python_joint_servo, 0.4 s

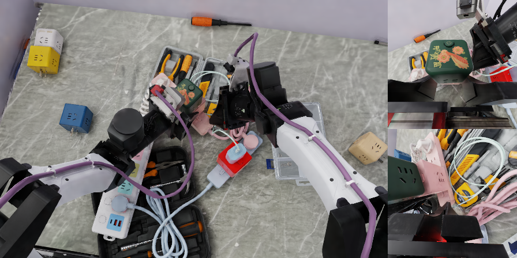R joints 25 123 89 -20 -30 11, 420 -13 67, 26 67 -70, 48 -71 -51, 0. L joints -26 111 45 54 11 2, 434 59 94, 78 -59 -20, -60 -80 0, 60. Camera 157 -3 787, 30 5 -95, 15 -99 0
right.servo_j([0.434, 2.151, 1.555, -0.341, -0.523, 0.191])
right.gripper.move(0.000)
left.servo_j([-0.453, 1.939, 0.783, 0.941, 0.190, 0.040])
left.gripper.move(0.060)

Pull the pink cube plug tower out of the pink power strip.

right.servo_j([0.445, 2.197, 1.550, -0.372, -0.500, 0.185])
left.servo_j([-0.452, 1.917, 0.805, 1.008, 0.191, 0.040])
left.gripper.move(0.044)
